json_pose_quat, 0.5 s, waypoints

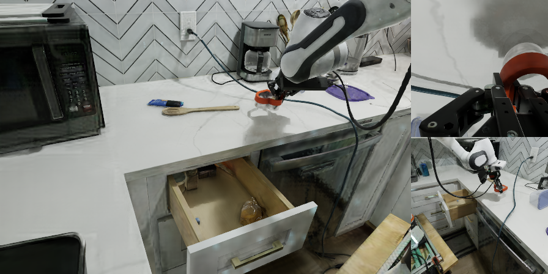R 599 -213 64, 34 -23 -91, 56 83 0, 12. Camera 43 584 465, 66 -54 -53, -61 -79 4
{"arm": {"position": [0.599, -0.213, 0.064], "rotation": [0.202, 0.289, 0.934, -0.060], "gripper": 0.012}}

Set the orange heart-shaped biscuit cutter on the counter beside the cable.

{"arm": {"position": [0.599, -0.212, 0.044], "rotation": [0.200, 0.288, 0.935, -0.061], "gripper": 0.000}}
